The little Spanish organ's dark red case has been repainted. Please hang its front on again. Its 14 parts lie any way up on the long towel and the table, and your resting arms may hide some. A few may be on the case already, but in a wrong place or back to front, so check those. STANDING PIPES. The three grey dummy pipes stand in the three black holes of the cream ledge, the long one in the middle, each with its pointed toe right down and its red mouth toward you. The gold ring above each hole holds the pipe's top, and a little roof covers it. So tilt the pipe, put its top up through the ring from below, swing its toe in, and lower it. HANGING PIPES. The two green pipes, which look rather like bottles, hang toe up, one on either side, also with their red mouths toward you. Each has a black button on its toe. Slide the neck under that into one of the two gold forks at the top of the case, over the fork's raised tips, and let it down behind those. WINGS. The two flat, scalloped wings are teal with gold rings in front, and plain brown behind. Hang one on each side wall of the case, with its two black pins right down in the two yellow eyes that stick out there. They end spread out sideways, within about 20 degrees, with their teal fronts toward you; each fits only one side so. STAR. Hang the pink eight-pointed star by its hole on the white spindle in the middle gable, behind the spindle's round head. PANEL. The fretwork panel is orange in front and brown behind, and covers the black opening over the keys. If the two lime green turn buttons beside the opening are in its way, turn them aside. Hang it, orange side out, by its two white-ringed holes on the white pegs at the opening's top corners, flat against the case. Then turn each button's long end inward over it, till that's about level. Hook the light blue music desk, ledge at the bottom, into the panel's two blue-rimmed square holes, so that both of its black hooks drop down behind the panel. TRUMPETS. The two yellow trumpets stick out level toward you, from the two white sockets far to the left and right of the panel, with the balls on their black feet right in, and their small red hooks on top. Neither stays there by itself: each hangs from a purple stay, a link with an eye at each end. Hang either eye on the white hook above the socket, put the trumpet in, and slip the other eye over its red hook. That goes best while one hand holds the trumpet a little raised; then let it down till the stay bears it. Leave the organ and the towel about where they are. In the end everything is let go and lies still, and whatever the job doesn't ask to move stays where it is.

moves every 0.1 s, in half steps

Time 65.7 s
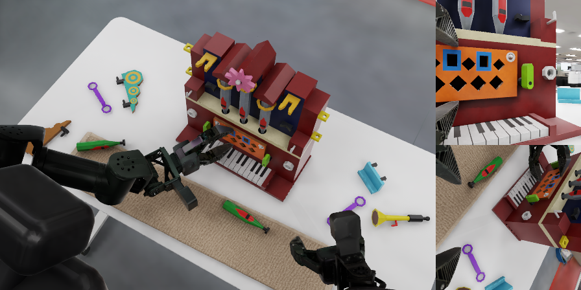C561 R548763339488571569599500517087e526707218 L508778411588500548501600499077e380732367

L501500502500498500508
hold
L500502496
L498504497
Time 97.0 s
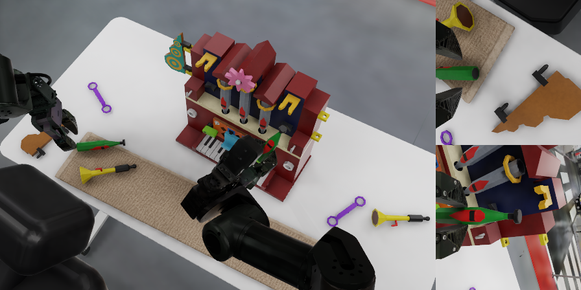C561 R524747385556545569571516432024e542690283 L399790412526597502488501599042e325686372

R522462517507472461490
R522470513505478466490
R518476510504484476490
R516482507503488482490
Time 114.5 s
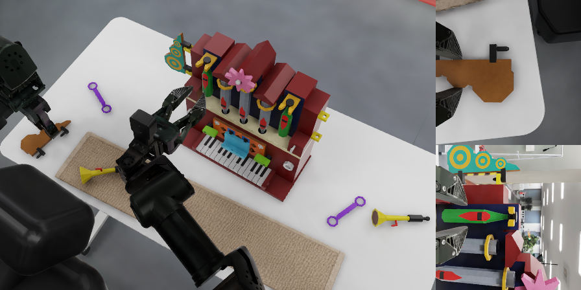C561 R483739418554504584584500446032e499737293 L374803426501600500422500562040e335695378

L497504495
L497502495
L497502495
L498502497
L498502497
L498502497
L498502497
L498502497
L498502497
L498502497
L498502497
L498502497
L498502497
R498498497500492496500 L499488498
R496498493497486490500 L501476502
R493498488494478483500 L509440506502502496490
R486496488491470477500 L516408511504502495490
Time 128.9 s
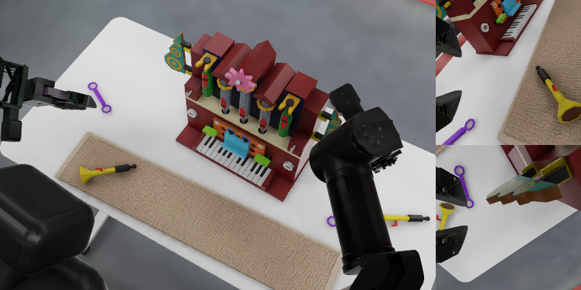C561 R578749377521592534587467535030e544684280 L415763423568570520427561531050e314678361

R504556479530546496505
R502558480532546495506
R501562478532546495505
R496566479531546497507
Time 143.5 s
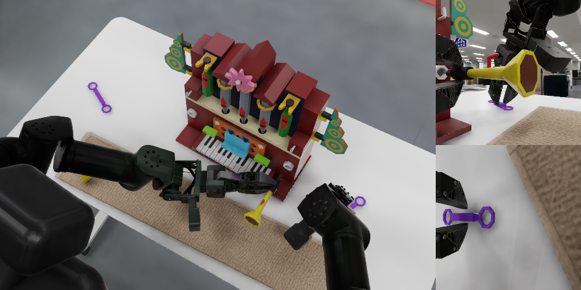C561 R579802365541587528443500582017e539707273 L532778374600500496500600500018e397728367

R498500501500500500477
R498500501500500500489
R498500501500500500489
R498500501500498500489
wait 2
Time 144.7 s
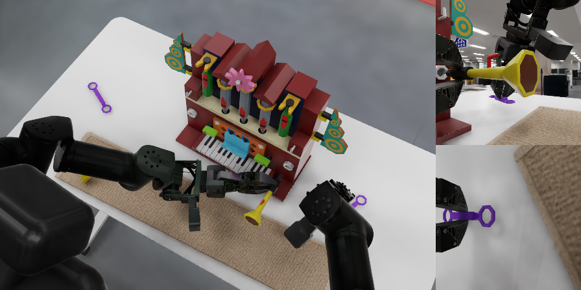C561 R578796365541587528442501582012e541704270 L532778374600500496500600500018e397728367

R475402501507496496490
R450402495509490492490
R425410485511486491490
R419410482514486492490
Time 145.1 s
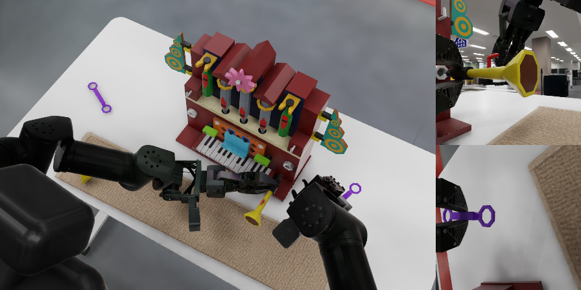C561 R567776363543583536437499578012e544697259 L532778374600500496500600500018e397728367

R415412479511484491490
R416410481511484491490
R415408484513484490490
R414410482513486490490
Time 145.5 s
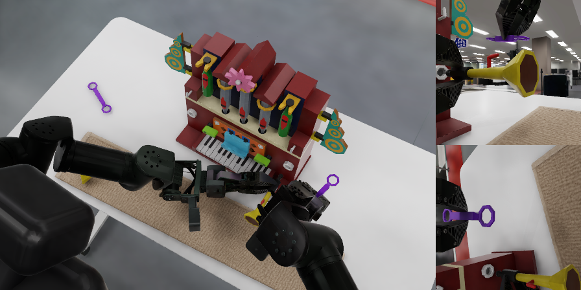C561 R550759359545576547429499570012e545692249 L532778374600500496500600500018e397728367

R410422506516482488490
R407432531518476484490
R426470555515478486490
R444500569513480490490e492550545
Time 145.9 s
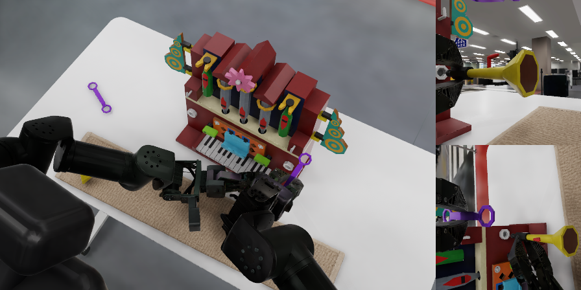C561 R535748367544565562419499559012e544693250 L532778374600500496500600500018e397728367

R464514557509486492490e492546537
R476512541507492496490
R489506521
R495504508
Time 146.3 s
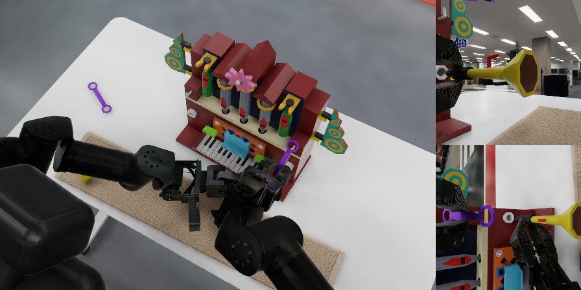C561 R530749373543561567416500554012e543699255 L532778374600500496500600500018e397728367

hold
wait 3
R502510503 L506500506
R504516507499500503490 L511500510
R504522507 L514498515503500501490
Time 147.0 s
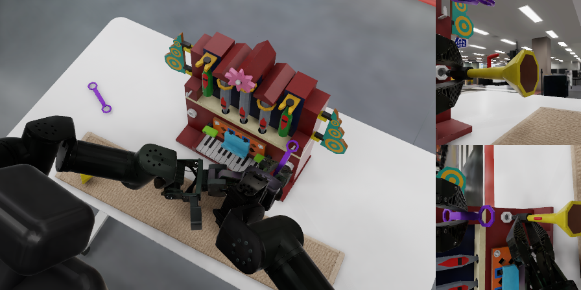C561 R531751375542562566416499554012e543699256 L533778376600500496500600500018e399727366

R504520507 L512498516
R500520504 L509498515
R498520501 L508500514
R499522498 L508502514
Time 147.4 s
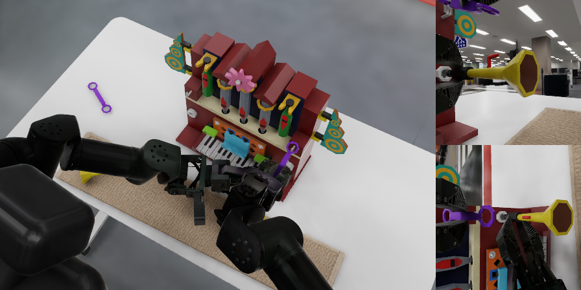C561 R531755375542562566416499554012e543701257 L535777378600500496500600501018e402726366

R499524498 L508502514
R499520498503498498490 L507502512
R498516497507498496490 L507500512
R497518490507500496490 L505500509
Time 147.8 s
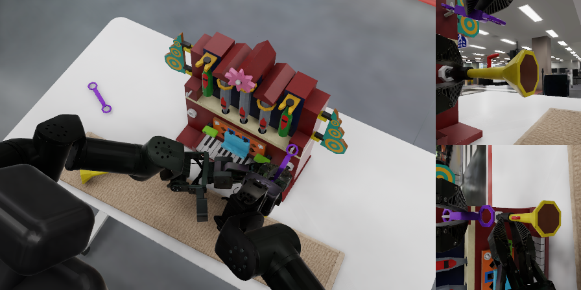C561 R532758375543558569416499554012e542703255 L536777380600500496500600501018e406726365

R493516492506500499490 L502500503
R494512494
R498506497
hold
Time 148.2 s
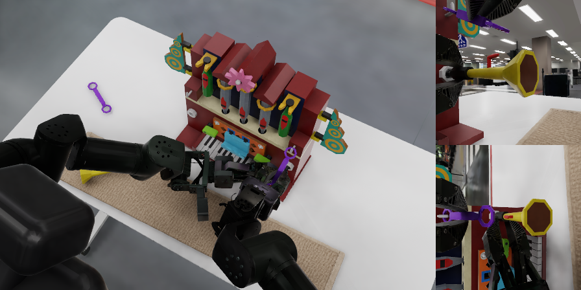C561 R531760375543557570416498553012e541704254 L537777381600500496500600501018e406725365

hold
R500502500506498499490 L498500501496500505490
R501504502512496500490 L500500500494500509490
R501510497512498497490 L500494504491500508490
R503512498512502493490 L500494504486500508490
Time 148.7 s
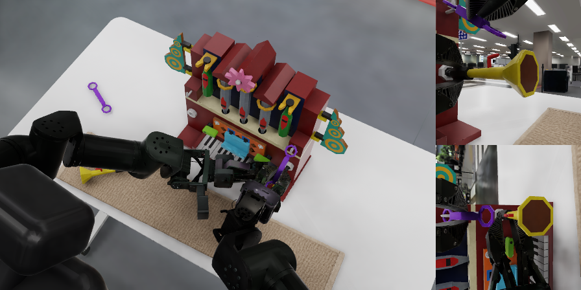C561 R531759375544549575415496552012e541705252 L537777381600505495495600495018e404725367

R499516498509500495490 L499494503488500507490
R498514501507500496490 L499494503490500506490
R503508501507500496490 L501494502491500505490
R500508500505500497490 L501494502493500504490
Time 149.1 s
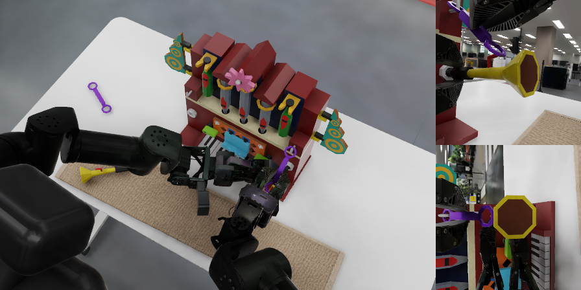C561 R531761376545543578414496551012e539707251 L537777381599510495490599488018e402724368

R501506497 L501496502
L501496502
R501502502503500498490 L501500502503498498490
R502502503507500496490 L501500502507498496490
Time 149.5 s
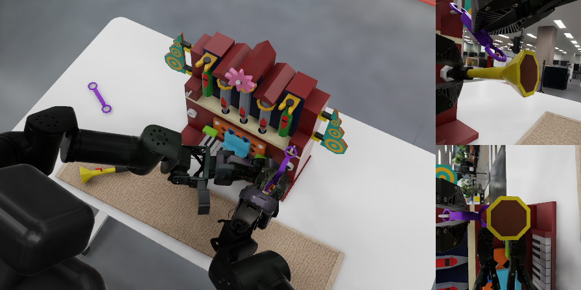C561 R532762376546541579414496551012e539709251 L537776381599509496490599488018e402724369

R501508502509500495490 L499502498509500495490
R502508503512500493490 L499504498510500494490
R501512502512500493490 L500504500509500492490
R501510502512500493490 L500504500509500492490
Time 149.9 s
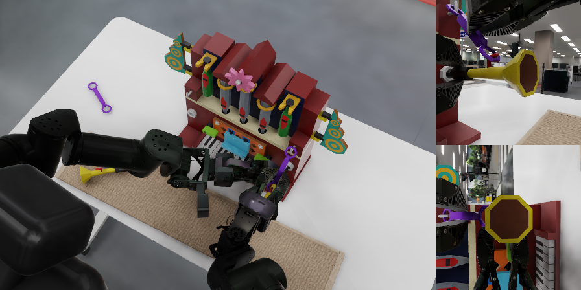C561 R532762376547533582414497551012e537711251 L537777381600505496494600494018e403724367

R501508502510500494490 L500504500509500495490
R501508502509500495490 L500504500507500496490
R501504502
hold
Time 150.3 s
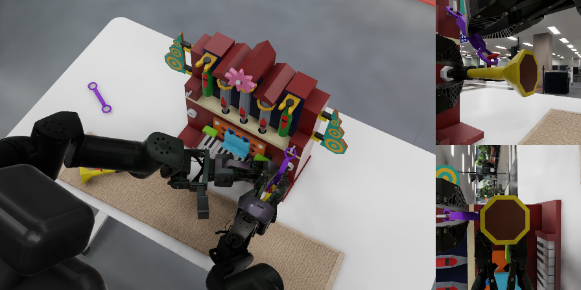C561 R532764377548527583414497551012e536714251 L537777381600503496497600498018e405725366

hold
hold
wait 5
R501498502500500500514 L501500497500500500514
R501500502500500500510 L501500497500500500510
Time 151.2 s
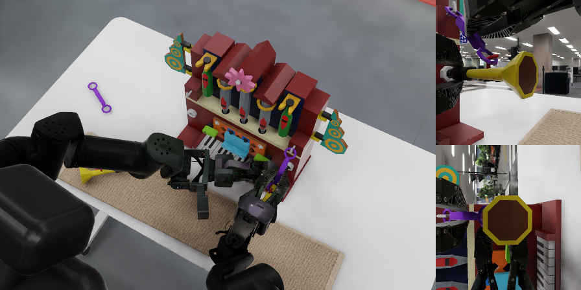C561 R532764377548526583414497551015e536714251 L537777381600502496498600498022e405725366

R500500500500502500509 L499500498500500500508
hold
hold
hold
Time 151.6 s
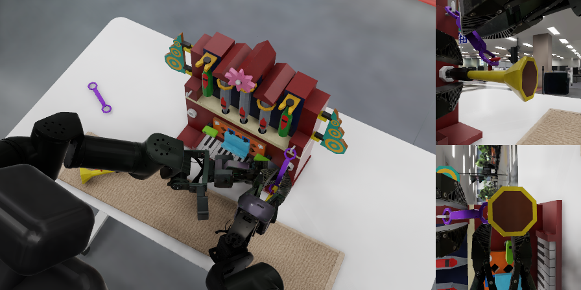C561 R533764377549526583414497552021e536715251 L537777381600502496498600498026e404725366

hold
R491494485 L482500501
R482490471 L464500503
R451490462503488512500 L453500503505502504500
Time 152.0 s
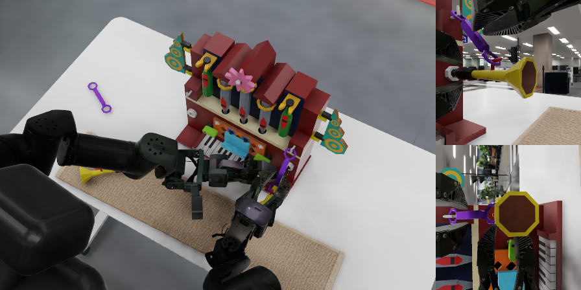C561 R529762374547526584414495550021e536713249 L532777381600503496497600499026e398725369

R424492460506478525500 L453494500508504505500
R417498475509470534500 L437486501511508507500
R415504495511464540500 L420484504514508512500
R419506502512464542505 L394474511527514521500
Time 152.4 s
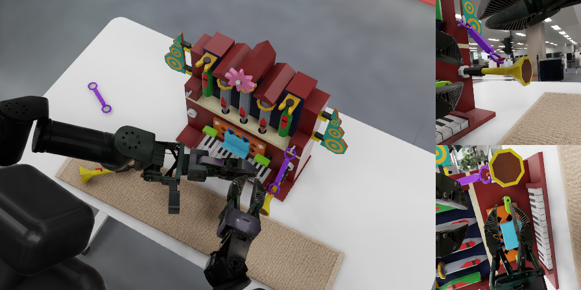C561 R511760371518527594409468527021e537709242 L517777382599513491488599510026e382720377

R419504505513464541505 L378464507535522528500
R420506504512464539506 L370458513541524529500
R423508505511466540500 L369464512542524531500
R421506508511466540500 L368474510540524532500
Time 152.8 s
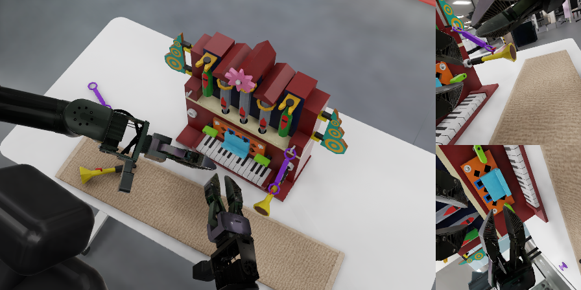C561 R493760373484518597420440498027e536710242 L490772383590539482471587540026e358703385

R419504509513464541500 L367480513540524532500
R419506509513464541500 L367490513542522531500e411438484
R421506508512464539500 L367496513542522531500e415448476
R431504509509468534505 L369504512539524530505
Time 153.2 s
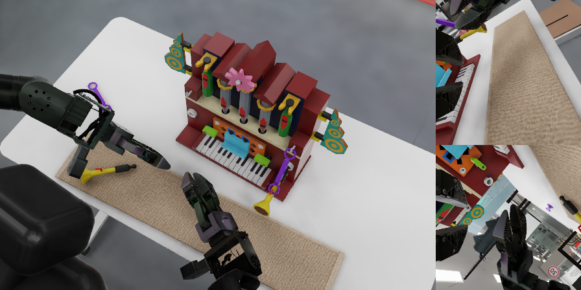C561 R476759374456500590445421473028e534717248 L462773385575564483462562569027e340690382

R443504511509474530505e475542532 L373508514541524529505
R459502509508482521500e478536525 L373522514540522532500
R472504508505488516500 L372530510540522532500
R486504504501494506500 L375536510539522530500
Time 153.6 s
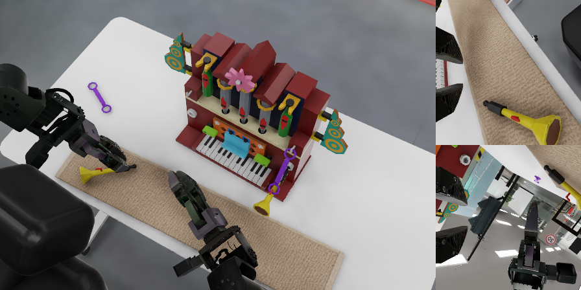C561 R468759375446488583461416463031e530722253 L435779389555583495465529589031e329684376

R498504504 L373542507537520529500
L393538504530518526500
L409534501525516522500
L437524501519512516500
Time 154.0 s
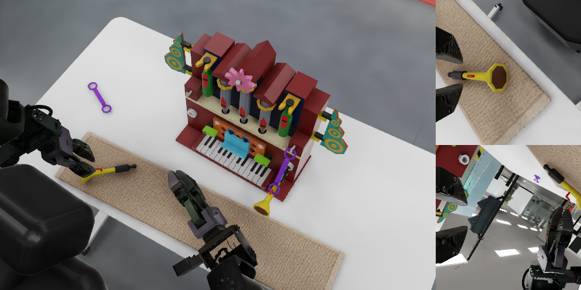C561 R467759376445488583461416463032e530723253 L414786391540591509474502596031e321682369

L450520495512508512500
L476510496506504506500
L490506495
L498502497
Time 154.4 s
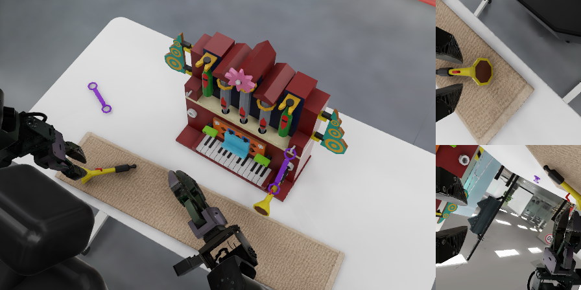C561 R468760376445488583461416463032e530723253 L409788391537592512476497597031e319682367

hold
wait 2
L511518498498500497500
L519534500496500493500
L517542501
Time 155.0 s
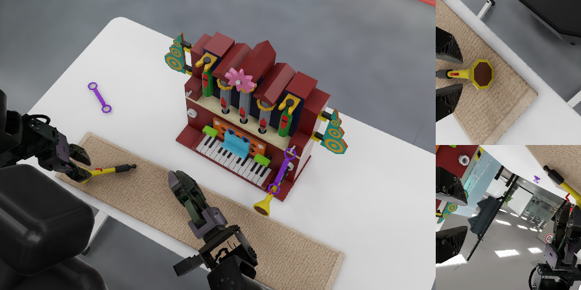C561 R468760376445488583461416463032e530723253 L412792391540591510476499597031e321683369

L514542503
L511530503
L504520502
L502508503500498500475
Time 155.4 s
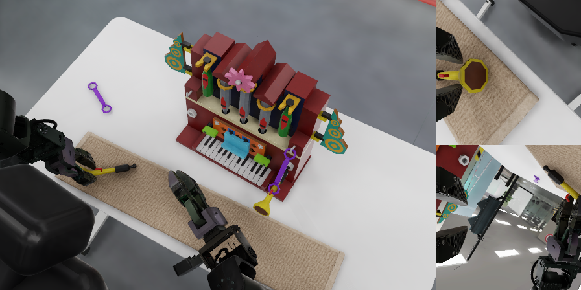C561 R468760376445488583461416463032e530723253 L414797391540591510476500597028e324685371

L500504504500498500475
L501500502500500500481
L501500502500500500492
L501500502500500500492
L501500502500500500492
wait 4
R486496520 L500488500
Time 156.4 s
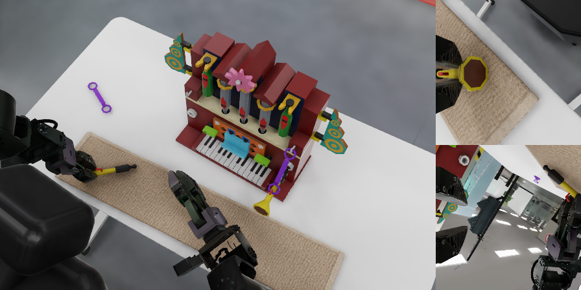C561 R467760376446489583461416463032e530723254 L414797391539591510476500597015e324685371

R472494543 L501476497
R463488551 L504442500
R464488552 L508416502502498496490
R479492531 L537420499507480484490
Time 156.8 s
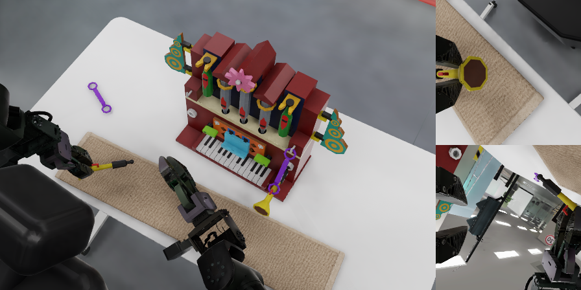C561 R461759385446489583461416463032e527726260 L415786390541591512472500596015e321683369

R493494511 L558440491510462475490
L563462473508456471490
L560474464506456471490
L559480459505456469490
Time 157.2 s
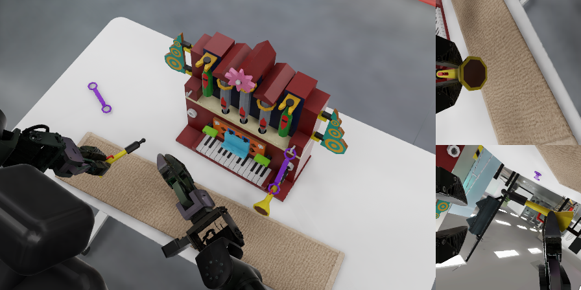C561 R461758386445489583461416463032e527727261 L426777390550580532446500584015e319684367

L561482458505456469490
L561484454504456472490
L562484453504456472490
L566484451503456470490
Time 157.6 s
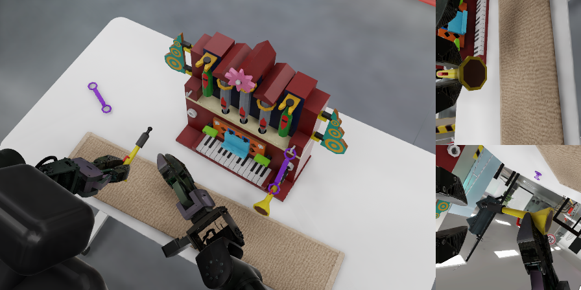C561 R461758386445488583461416463032e527727261 L440770385551563558419512558015e332698374

L565486453503456470490e608630509
L558488460502462473490e598622487
L550490470502466476490
L535492481502476485490
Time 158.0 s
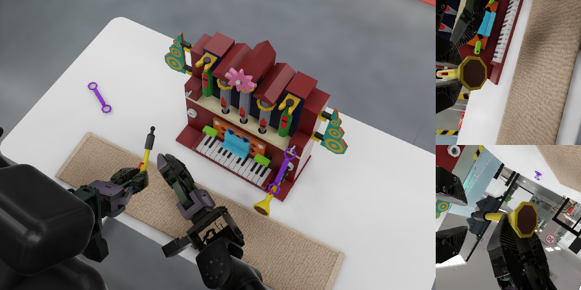C561 R461758386445488583461416463032e527727261 L451767379543553573410525535015e351719373

L528494485502484487490
L513496494500490493490e514532477
L504500495e498518485
hold
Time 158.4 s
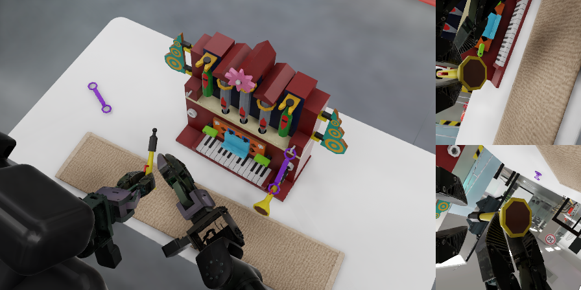C561 R461758386445488583461416463032e527727262 L454767377541551576409529530015e356725370

hold
hold
R486500516
R472500531498498501500
R465496538
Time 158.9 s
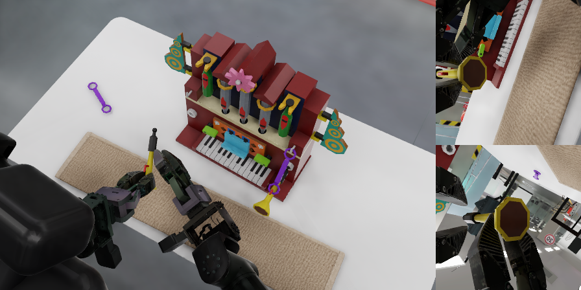C561 R458758390445489583462415463032e525728265 L454766377541551576409529530015e356725370

R471494537
R480496524
R488498514
R494502506500500500476
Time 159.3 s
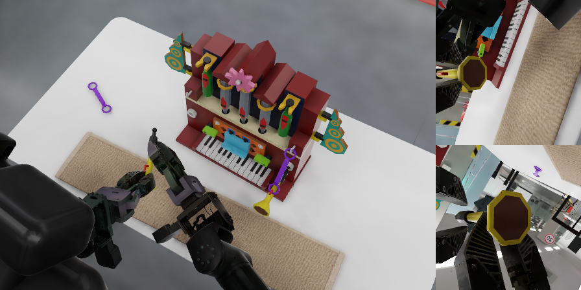C561 R455757394445489583462415463032e523730269 L454766377541551576409529530015e356725370

R497502502500500500476
R497502499500500500481
R498502501500500500490
R498502501500500500490
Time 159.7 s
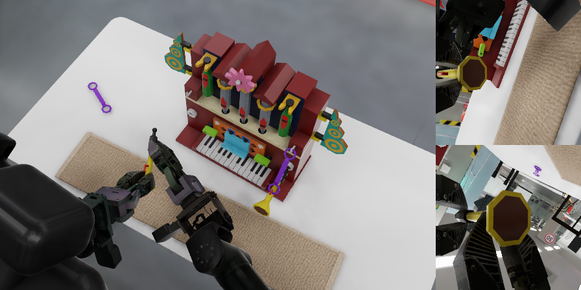C561 R454757395445488583462415463018e523730269 L453766377541551576409529530015e356725370

R499502498500500500490
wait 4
L500500500500500500514
L500500500500500500512
L500500500500500500510
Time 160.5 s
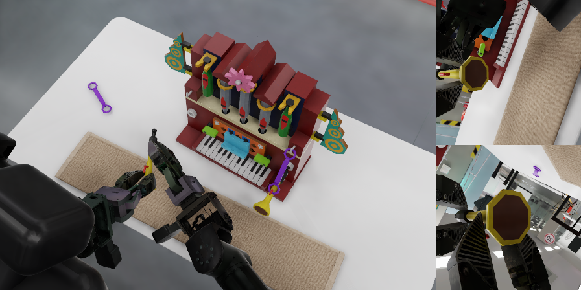C561 R454758394445489583462415463018e523730269 L453766377541551576409529530024e356725370

hold
hold
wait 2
L494492487
L486482473
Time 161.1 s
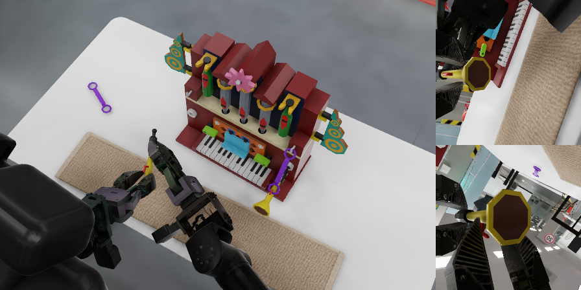C561 R454758394445489583462415463018e522730269 L453765376541550576409529530026e355725370

R507508512494506506490 L464488487495494503500
R514518522491510512490 L444498508489486505500e453500480
R520530532487514522490 L439518558484478508500e443488483
R527540540483518527490 L441536592480472510500
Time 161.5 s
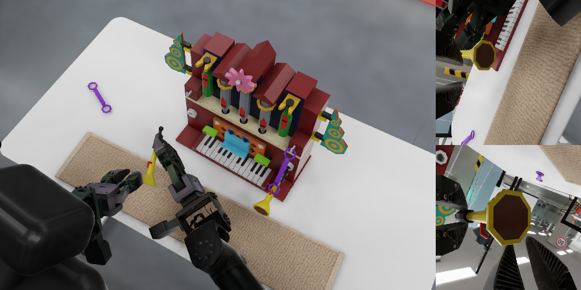C561 R458762399453489588469409472018e519733271 L443767381530559575405527517026e348724368

R537552553479524534490 L444536616484468508500
R544562565473530540490 L447534617484470508500
R538558559475528536490 L446534619484470508500
R530548550481522530490 L447532621486470508500e486474511
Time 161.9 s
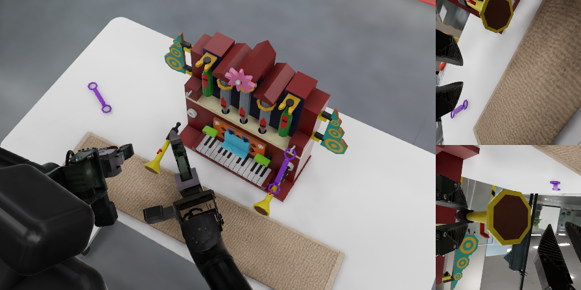C561 R466774411472496596490401493018e510738275 L432776403511571570403522494026e344717371

R525536537486516523490 L446532619486470508500e492480510
R518524526490512518490 L445534618484470508500
R508510514496506509490 L445534618484470508500
R500504504 L447530621485470509500
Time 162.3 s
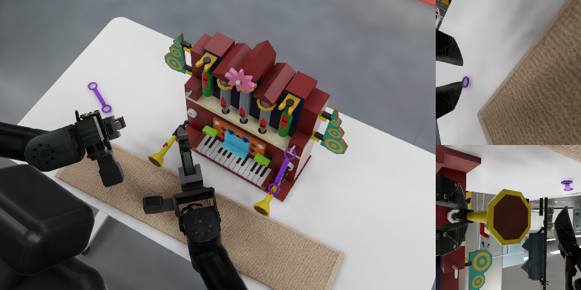C561 R469778415479499598500400499018e506740278 L421785425493580559405513471026e344714374

L448532618485470509500
L448530618485470507500
L453526604485474507500
L459522590488478507500
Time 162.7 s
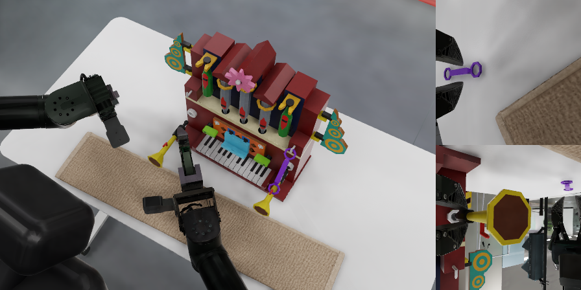C561 R469778415479499598500400499018e506740278 L412792445479586547411503454026e351712378

L472514566493484504500
L478510548495488503500
L490504525497494502500
L497498511
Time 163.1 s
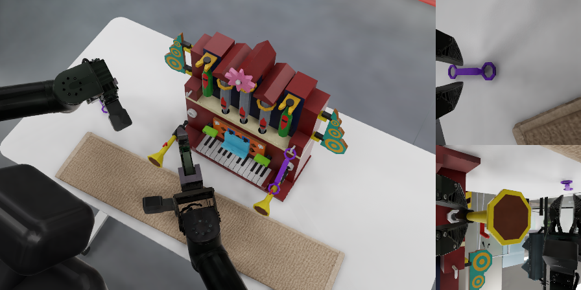C561 R469778415479499598500400499018e506740278 L408794453474587543415500448026e356712380

hold
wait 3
L497512507
L496526512
L490536515
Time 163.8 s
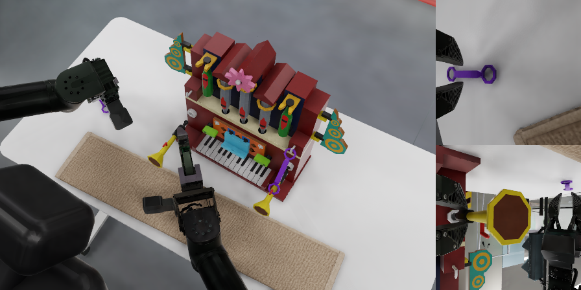C561 R469778415479499598500400499018e506740278 L408796455474587543415500448026e358713380

L487540513
L486532508
L492522502
L497510499500500500474
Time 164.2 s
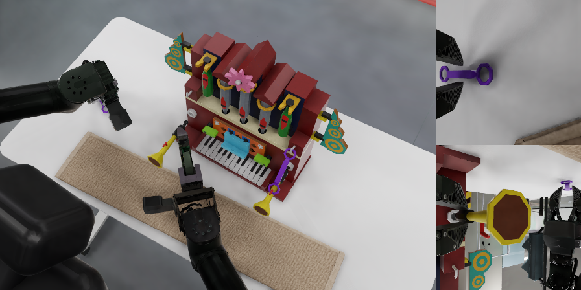C561 R469778415479499598500400499018e506740278 L406801457474587543415500447022e360714380

L498506497500500500474
L498506497500500500481
L498506497500500500489
L498504497500500500489
